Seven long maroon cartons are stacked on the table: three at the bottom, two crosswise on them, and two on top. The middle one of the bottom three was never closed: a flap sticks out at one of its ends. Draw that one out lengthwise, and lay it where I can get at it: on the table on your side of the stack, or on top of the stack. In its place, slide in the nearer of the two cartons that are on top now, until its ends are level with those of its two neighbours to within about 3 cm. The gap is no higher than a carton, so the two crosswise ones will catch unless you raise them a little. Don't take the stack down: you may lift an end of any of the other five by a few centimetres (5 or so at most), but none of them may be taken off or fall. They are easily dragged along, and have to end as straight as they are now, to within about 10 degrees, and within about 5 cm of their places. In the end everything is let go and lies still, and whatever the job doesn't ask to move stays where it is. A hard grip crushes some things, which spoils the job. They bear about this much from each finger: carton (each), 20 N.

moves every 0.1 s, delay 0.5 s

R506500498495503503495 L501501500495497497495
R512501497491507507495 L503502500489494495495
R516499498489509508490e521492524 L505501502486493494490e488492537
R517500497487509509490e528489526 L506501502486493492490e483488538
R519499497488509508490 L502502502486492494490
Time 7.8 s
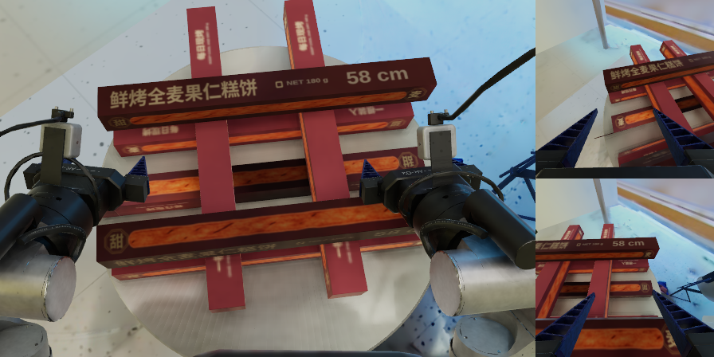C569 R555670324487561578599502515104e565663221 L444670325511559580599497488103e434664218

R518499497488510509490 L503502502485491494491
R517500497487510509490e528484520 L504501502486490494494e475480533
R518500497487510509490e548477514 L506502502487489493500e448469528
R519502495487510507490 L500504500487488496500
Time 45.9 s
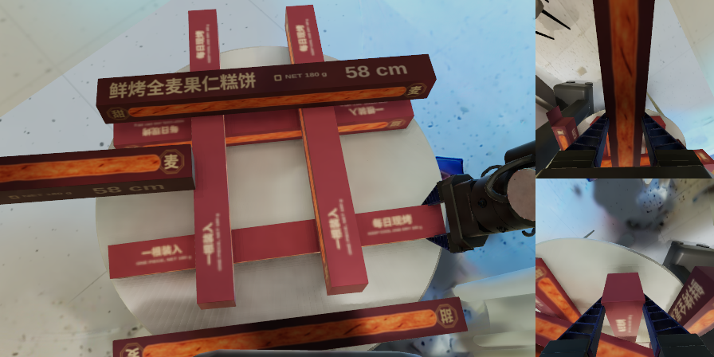C569 R578711309479597513513516402056e611626240 L393680316488599499489500599052e390596254

L499522500
L499528502
L500531499
L499524500e507519502
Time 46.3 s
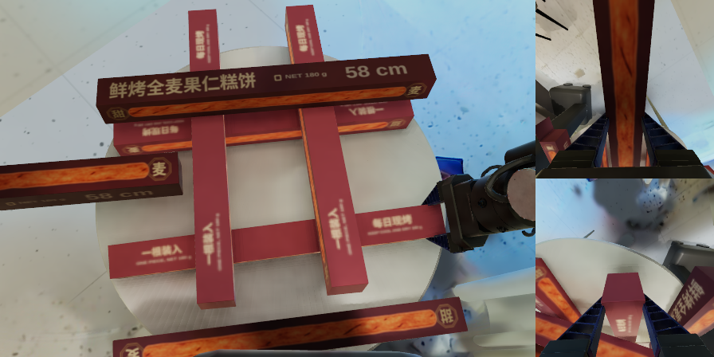C569 R578711309479597513513516402056e611626240 L387692316488599499488500599052e391601256

L499519500e506517501
L501515500
L500512501
L500510501
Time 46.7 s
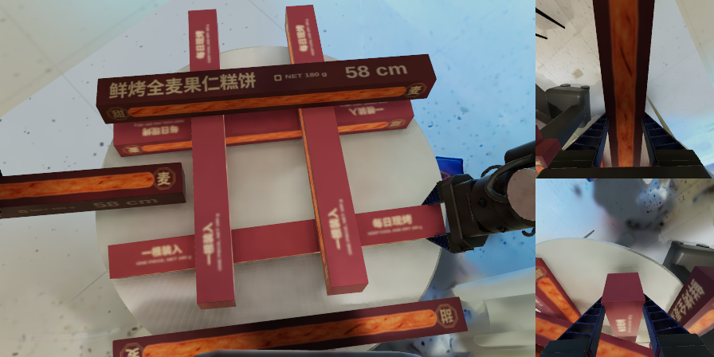C569 R578711309479597513513516402056e611626240 L387703316488599498488500599052e393607257

L500508501
L500507501
L500506501
L499506500
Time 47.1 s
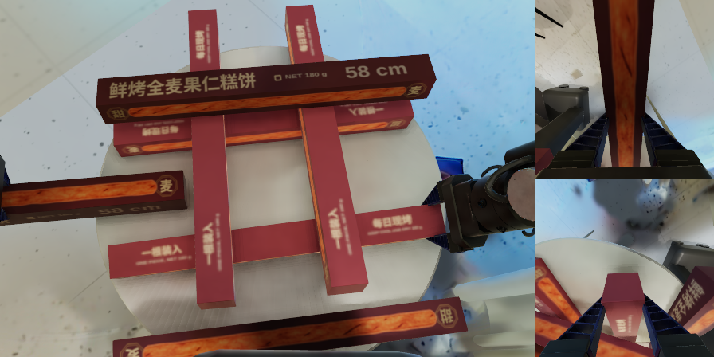C569 R578711309479597513513516402056e611626240 L387711316487599498488500599052e396613258

L500506501
L500506501
L500503501
hold
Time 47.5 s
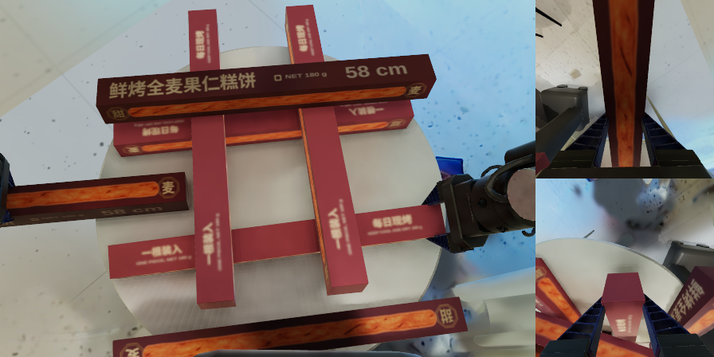C569 R578711309479597513513516402056e611626240 L387714316488599498488500599052e397615259

hold
hold
L514500503
L529500505
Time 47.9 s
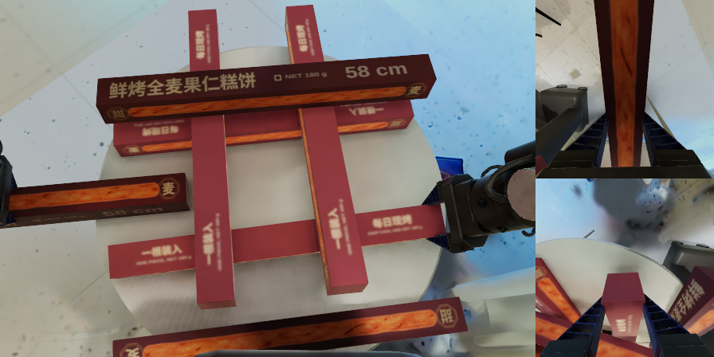C569 R578711309479597513513516402056e611626240 L387716316488599498488500599052e398617259

L532500505
L531500504
L533500504
L537499506
L535499505
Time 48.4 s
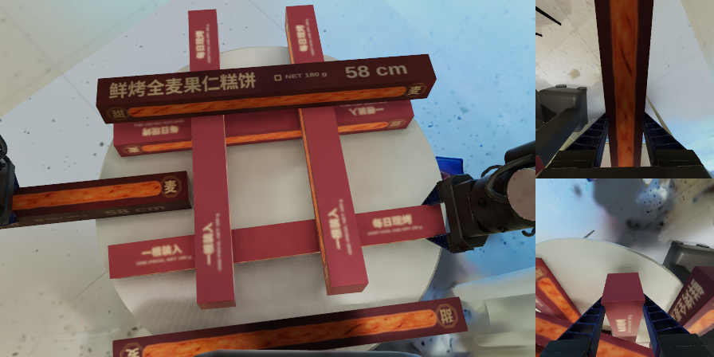C569 R578711309479597513513516402056e611626240 L390716317487599498487500599052e398617259

L536500505
L535500505
L535500506
L536500505e515510507
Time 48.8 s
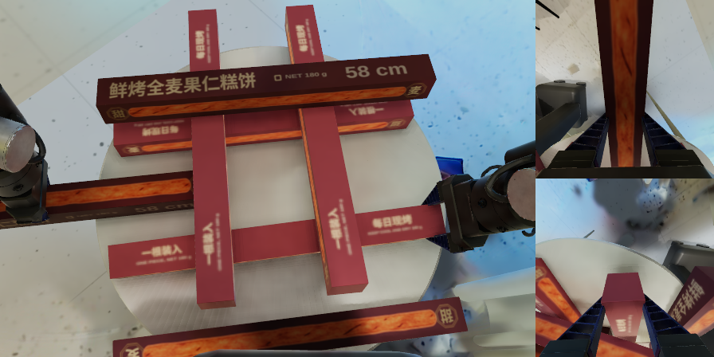C569 R578711309479597513513516402056e611626240 L403716318487599498487500599052e401617262

L535500505e516510506
L536500504
L536499505
L535499505
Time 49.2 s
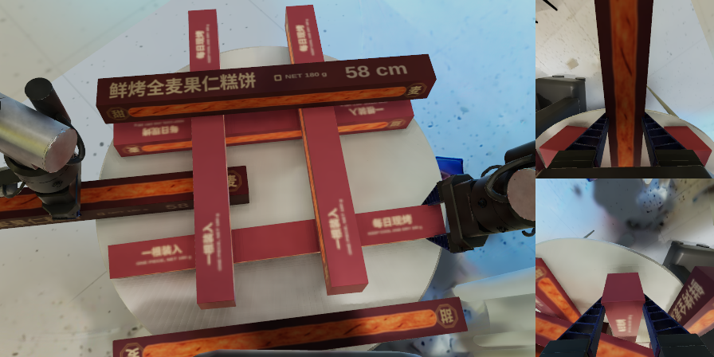C569 R578711309479597513513516402056e611626240 L418717320487599498488500599052e406619265

L533499505
L534500505
L533500505500500499500
L533500505
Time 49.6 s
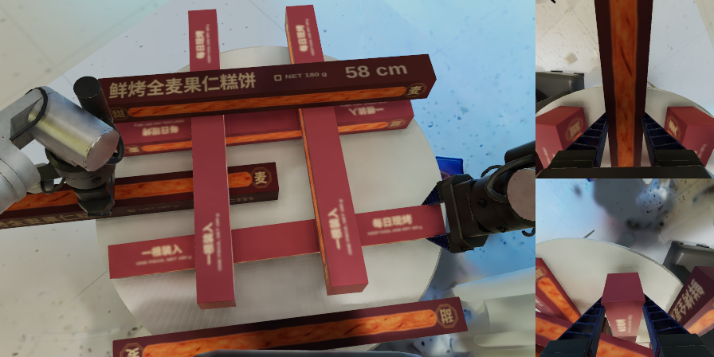C569 R578711309479597513513516402056e611626240 L432717322487599498488500599053e413622268

L534500505
L526500504
L510500502500500500515e509505500
L500500501500499501515e501505498
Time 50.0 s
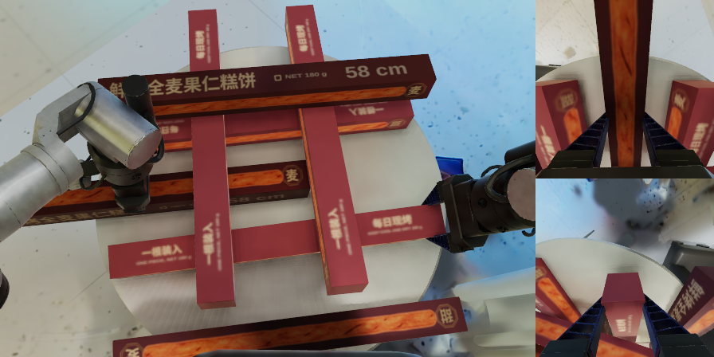C569 R578711309479597513513516402056e611626240 L447717324488599499488500599053e422623272

L486500496500499500509
L471500495
L473499498
L477498498
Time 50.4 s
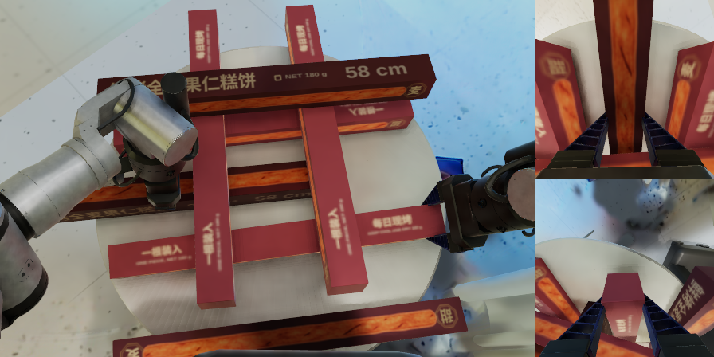C569 R578711309479597513513516402056e611626240 L458717325488599499489500599056e430624274

L469498497
L463499497
L468498497
L465497497
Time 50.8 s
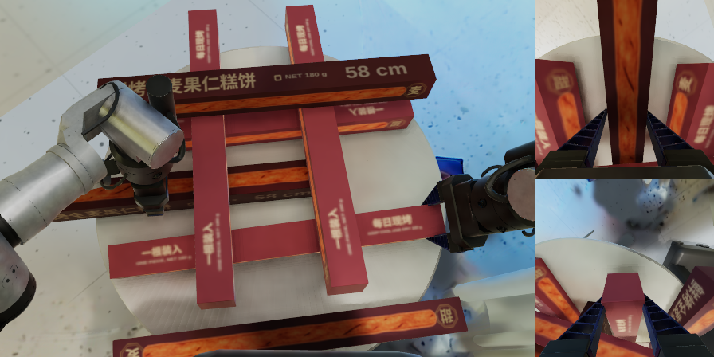C569 R578711309479597513513516402056e611626240 L452718324488599499488500599067e426625272

L466498497
L467498496
L464498496500500499500
L465498497e484501488
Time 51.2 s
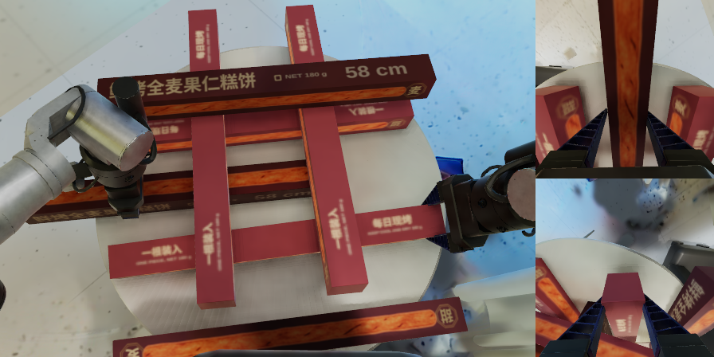C569 R578711309479597513513516402056e611626240 L441718323488599499488500599067e418625270

L467498497e486501488
L466498495
L475498498501498500495
L490499500501498500495
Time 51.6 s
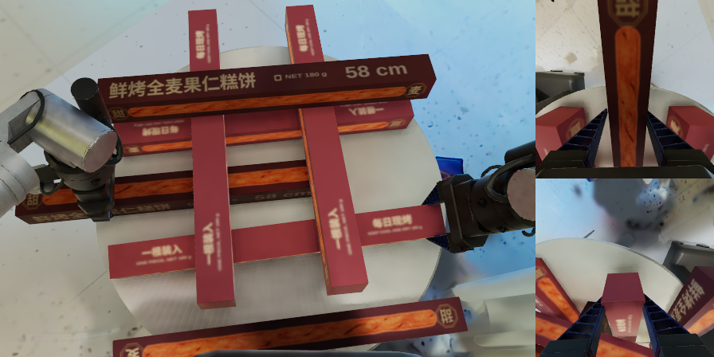C569 R578711309479597513513516402056e611626240 L428717321489599499489500599067e411623266

L497499501500499500490
L496498501500499500490
L497498501500500500490
L499499501500500500490
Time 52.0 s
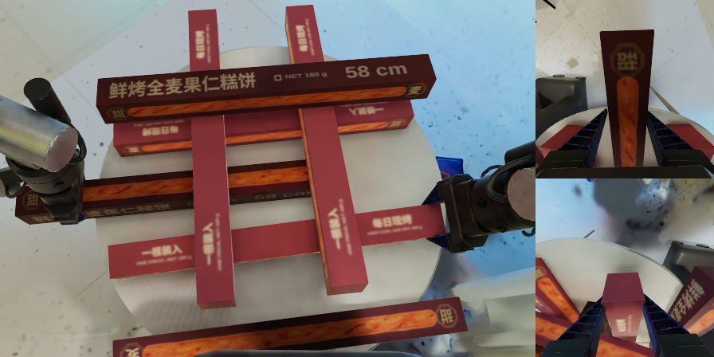C569 R578711309479597513513516402056e611626240 L416717320489599498489500599066e405623262

L498499500500500501490
L498499500500500501490
L514500502500500500495
L528500504500500500495
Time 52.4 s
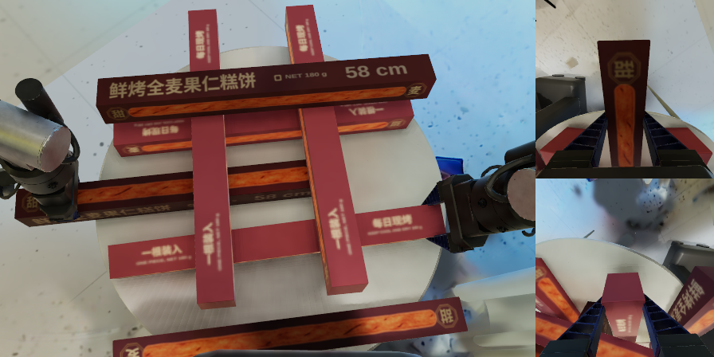C569 R578711309479597513513516402056e611626240 L415717320489599499488500599056e405623262

L526501503500501499495
L526501503500501500505
L532501504
L537501504
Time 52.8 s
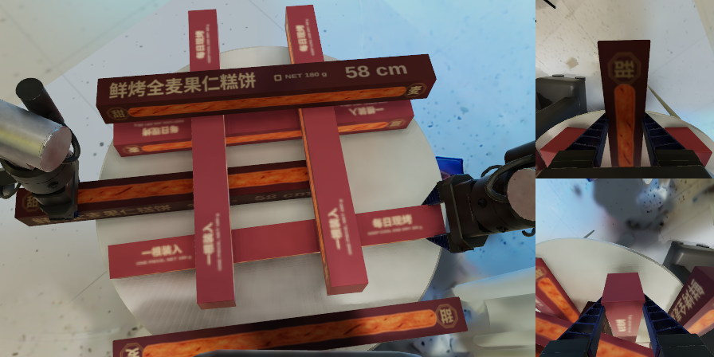C569 R578711309479597513513516402056e611626240 L415717320489599499487500599052e405623262

L534501504
L536501504
L534501504
L531501504e520508505
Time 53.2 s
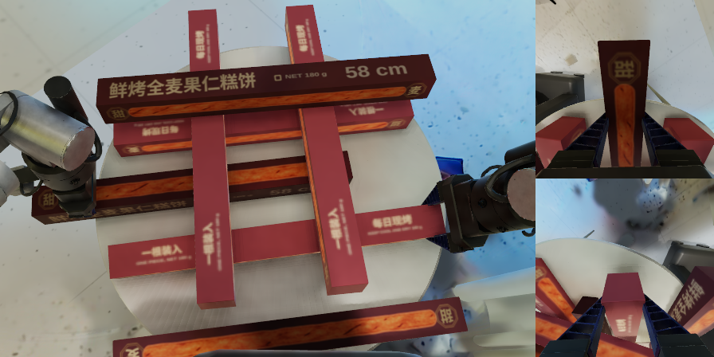C569 R578711309479597513513516402056e611626240 L425717321488599499486500599053e409624265

L530501503e520508505
L529501502
L521500503
L518501502
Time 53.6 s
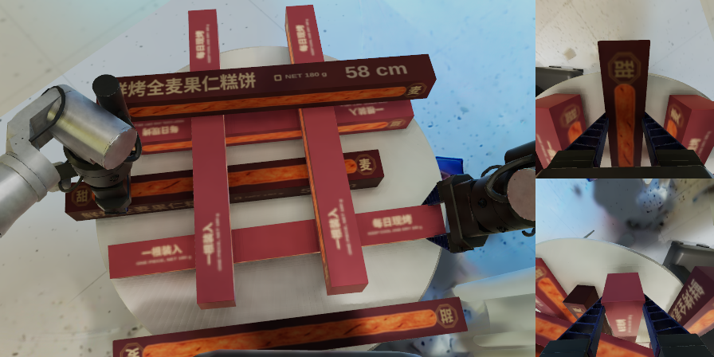C569 R578711309479597513513516402056e611626240 L439717323489599499487500599053e417626268

L516501501
L513501500
L511501500
L509501500
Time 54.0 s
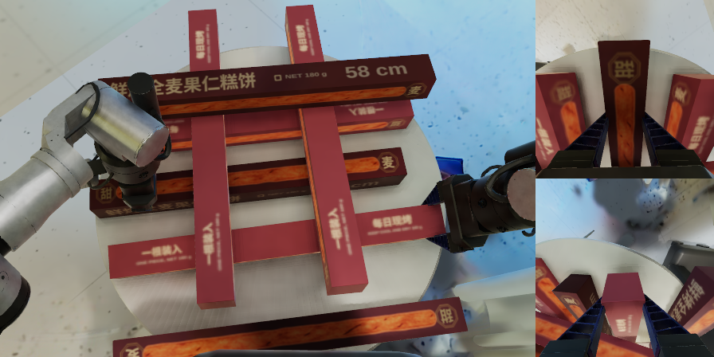C569 R578711309479597513513516402056e611626240 L449717324489599499487500599053e424628271

L509501500
L509501500
L510501500
L509500500
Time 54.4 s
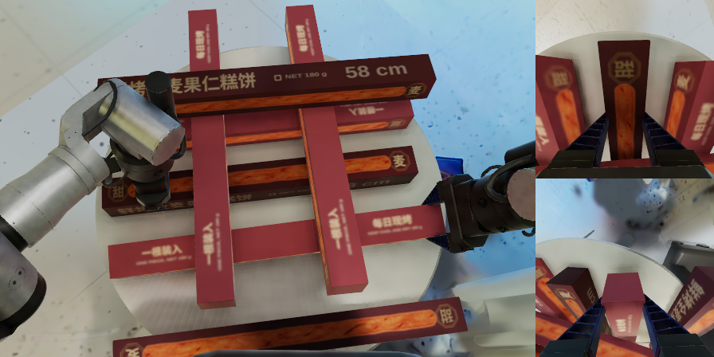C569 R578711309479597513513516402056e611626240 L454717325489599499487500599053e428628272

L506500499
L503501499
L503501499
L503501499
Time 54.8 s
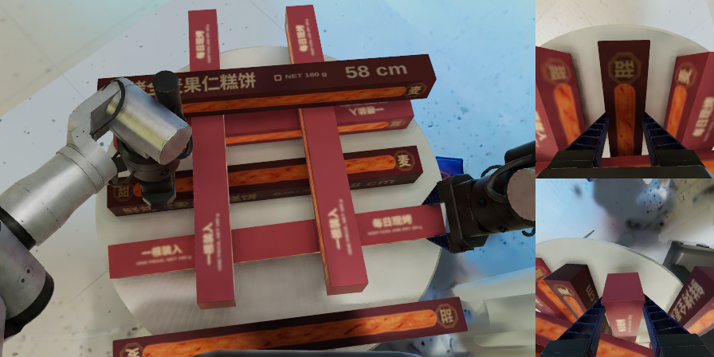C569 R578711309479597513513516402056e611626240 L456717325489599499487500599053e430628272

L503501499
L503501499
L502501499
hold
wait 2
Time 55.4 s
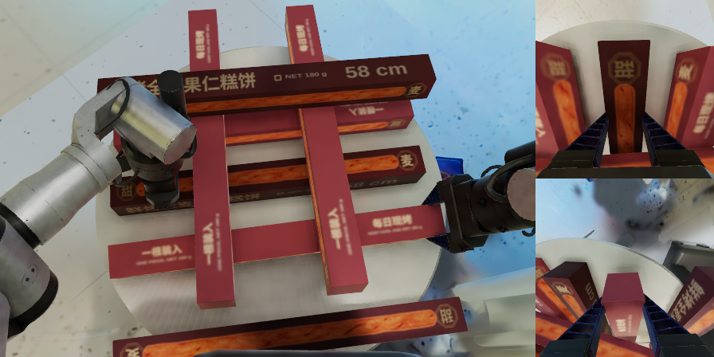C569 R578711309479597513513516402056e611626240 L458717326489599499487500599053e431628273

R501506500496500500500
R501511500493501500500
R500511500493501501500
R500507500496500501500
R500506500497500501500
R499506500496500501500
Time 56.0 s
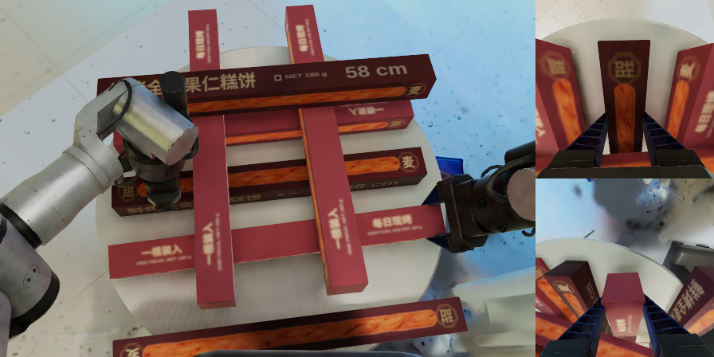C569 R578711309479597512513515402056e611626240 L458717325489599499488500599053e431628273

R499505500496500500500
R500505501497500500500
R500505500497500501500
R501506499496500501500
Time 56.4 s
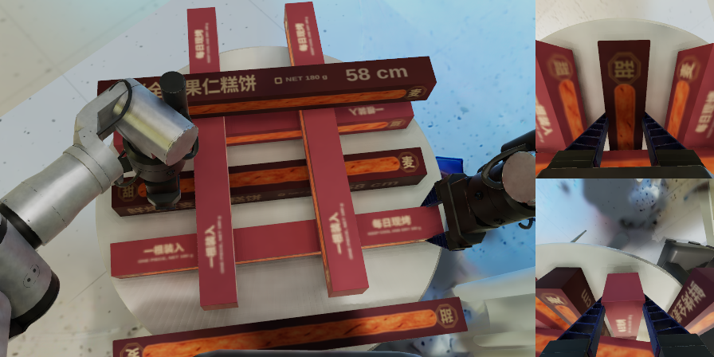C569 R579715309478597505512507401056e607628245 L458717325489599499488500599053e431628273

R500504500
hold
hold
hold
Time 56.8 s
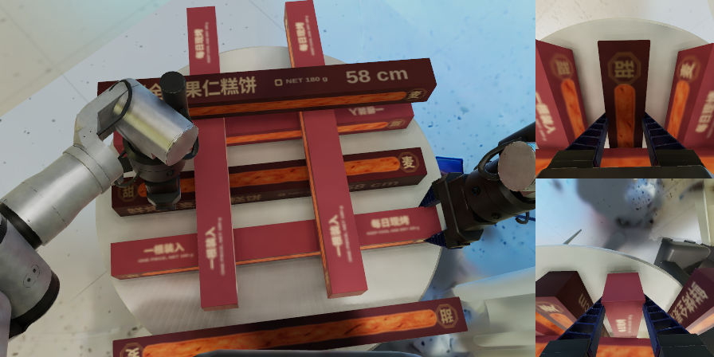C569 R579717309477597500512503401056e604629249 L458717325489599499488500599053e431628273

hold
hold
hold
hold
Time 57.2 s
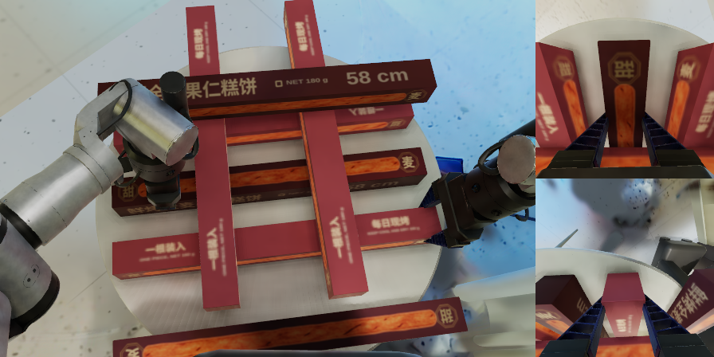C569 R579718309476597497512500401056e602629251 L458717325489599499488500599053e431628273

R499501499500500500526 L500500500500500500529
R499501499500500500526 L500500500500500500529
R500500500500500500516 L500500500500500500518
L500499500
R507486501 L499483500
R513474502 L498467500
R517464504 L490456500
R514460503 L487454494
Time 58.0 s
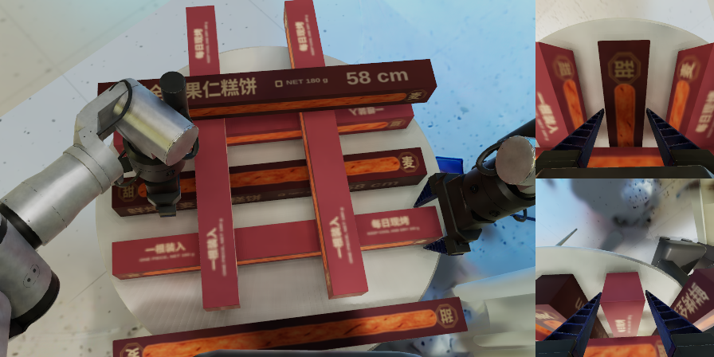C569 R579719309476597497512500401080e602629251 L458717325489599499488500599080e431628273

R513457504 L482454489
R511457503 L480456486
R509462503 L481462487
R508467503 L484468488
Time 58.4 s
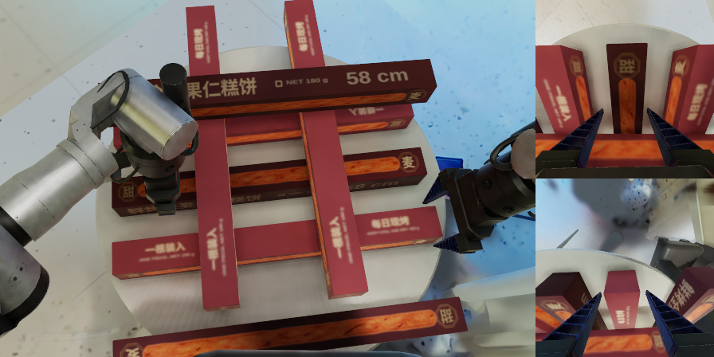C569 R582712309476597497512500401081e605626250 L459709324489599498488501599081e427625273

R504482501 L490482494
R501494502 L494494499e493491498
L495498500e495493499
L494497503
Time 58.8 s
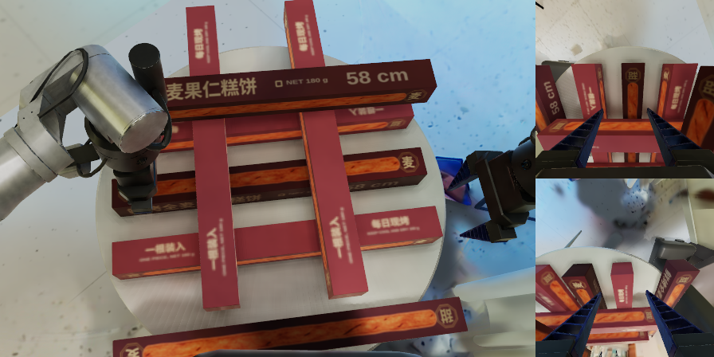C569 R587695310476597497512500401081e610618250 L453691319489599498488500599081e416618271

L496498502
L496499502
L496499501
L497499501
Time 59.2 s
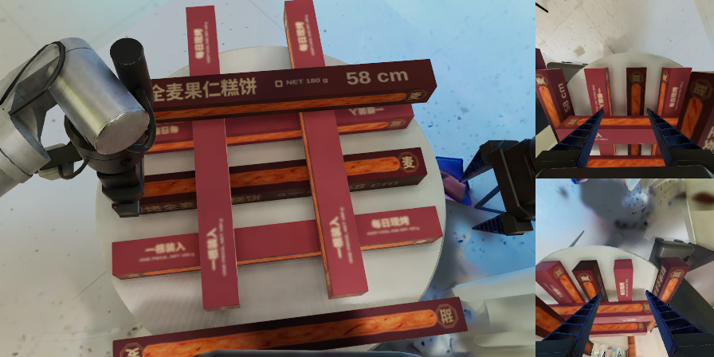C569 R589688310476597497512500401081e611615250 L451685316489599498488501599081e411615270

hold
hold
hold
hold
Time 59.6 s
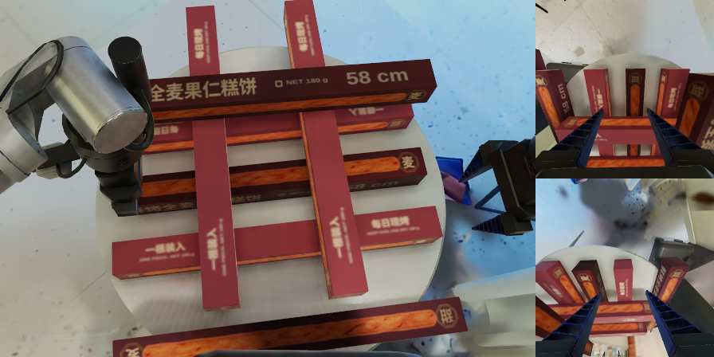C569 R589688310476597497512500401081e611615250 L450685316489599498488500599081e411614270

hold
hold
hold
hold
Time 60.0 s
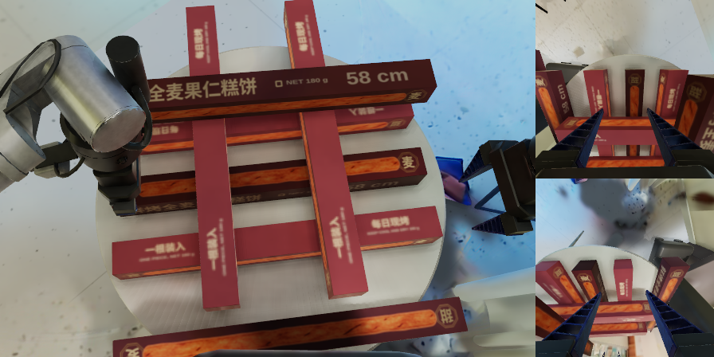C569 R589688310476597497512500401081e611615250 L449685317489599499488500599081e411614270

hold
hold
hold
hold
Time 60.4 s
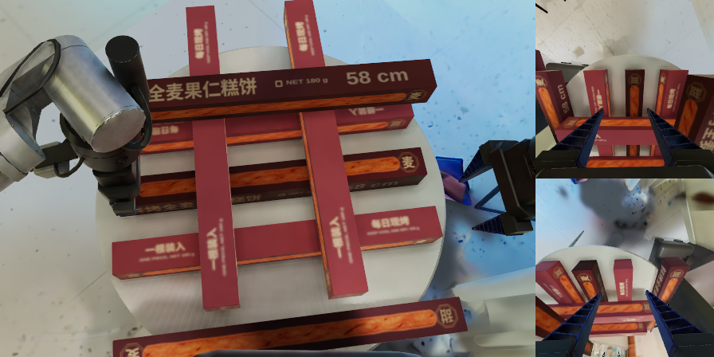C569 R589688310476597497512500401081e611615250 L449685317489599499488500599081e411614270

hold
hold
hold
hold
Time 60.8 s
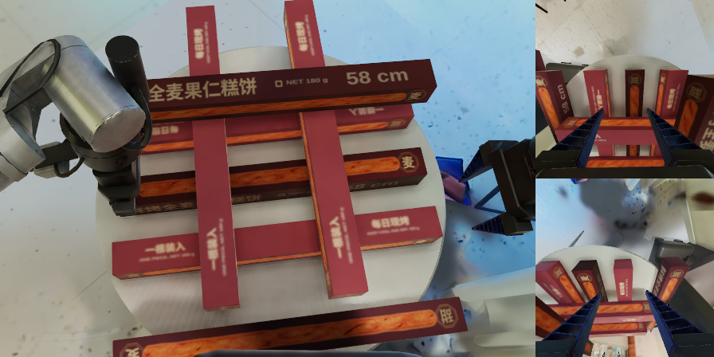C569 R589688310476597497512500401081e611615250 L449685317489599499488500599081e411614270

done
